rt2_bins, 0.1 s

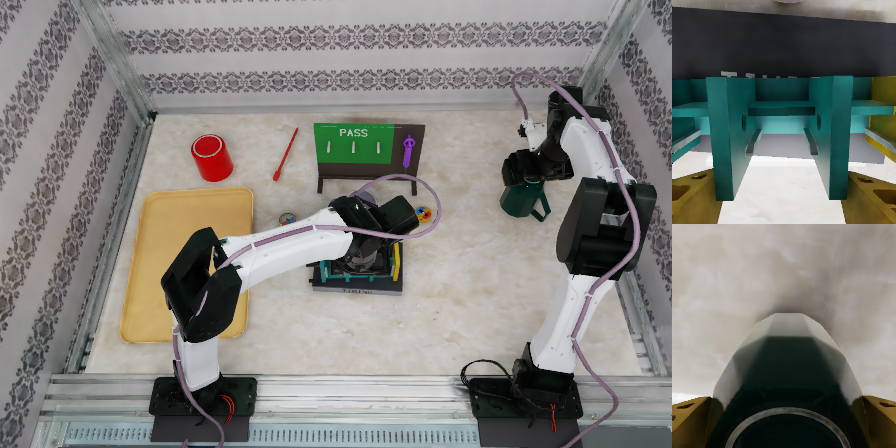R 440 -369 105, 22 2 -97, 12 -99 1, 73. L 231 3 108, 25 -1 -97, -1 -100 1, 58. Camera -185 17 963, 51 3 -86, 1 -100 -3

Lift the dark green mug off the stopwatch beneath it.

0 128 128 126 128 130 128 75 128 128 128 128 128 128 140
